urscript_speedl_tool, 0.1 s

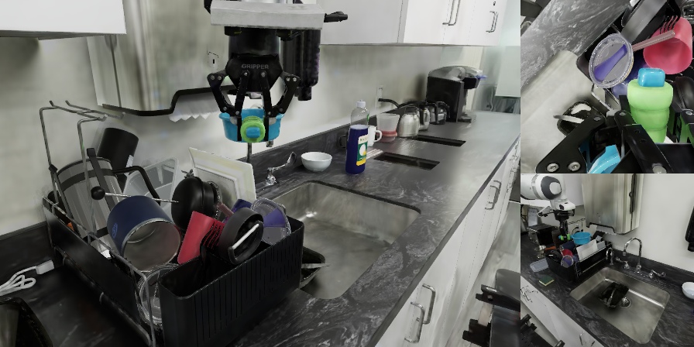R -13 120 527, -3 100 -2, -100 -4 -8, 36. Camera 435, 0 34 94, 100 1 0

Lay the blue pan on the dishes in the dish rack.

speedl(in_tool([0.020, 0.023, -0.008, 0.01, -0.01, -0.03]), a=5)
rq_move(255)
